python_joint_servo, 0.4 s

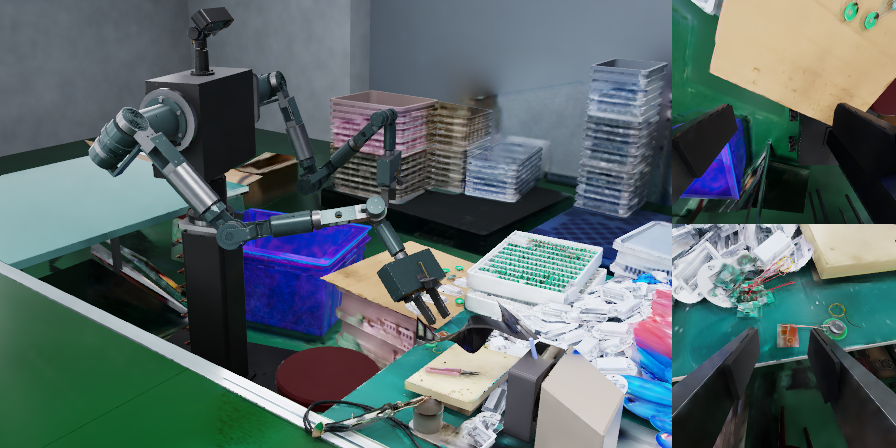R joints -46 91 64 -57 -21 69 56, 749 -279 39, 65 -35 -67, -48 -88 0, 40. L joints -110 -88 102 -115 -9 132 -17, 432 420 71, 1 -2 -100, 1 -100 2, 80. Camera 1027 -1740 801, -32 88 -34, 94 34 0
right.servo_j([-0.800, 1.592, 1.121, -1.001, -0.370, 1.202, 0.973])
right.gripper.move(0.040)
left.servo_j([-1.915, -1.535, 1.776, -2.000, -0.151, 2.308, -0.296])
left.gripper.move(0.080)

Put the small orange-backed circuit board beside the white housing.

right.servo_j([-0.781, 1.582, 1.138, -0.921, -0.359, 1.121, 0.964])
